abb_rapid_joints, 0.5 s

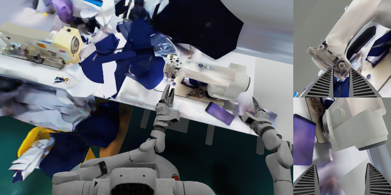R joints -115 -57 57 -108 4 -5 32, 462 -592 121, 78 -2 -62, 56 -43 71, 114. L joints 33 6 72 -94 20 45 40, 575 -178 125, 96 -26 0, -16 -58 -80, 37. Camera -47 -30 1289, 44 -1 -90, 0 -100 1
T_ROB_R: MoveAbsJ [-115.5,-57.1,56.5,-108.2,3.7,-4.8,31.6], vmax, fine, tool0;
T_ROB_R: g_MoveTo 114.3;
T_ROB_L: MoveAbsJ [32.6,6.2,72.1,-94.0,19.5,44.8,39.9], vmax, fine, tool0;
T_ROB_L: g_MoveTo 36.8;

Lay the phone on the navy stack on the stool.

T_ROB_R: MoveAbsJ [-114.0,-71.0,58.5,-99.7,16.9,-15.4,51.1], vmax, fine, tool0;
T_ROB_R: g_MoveTo 108.5;
T_ROB_L: g_MoveTo 38.2;
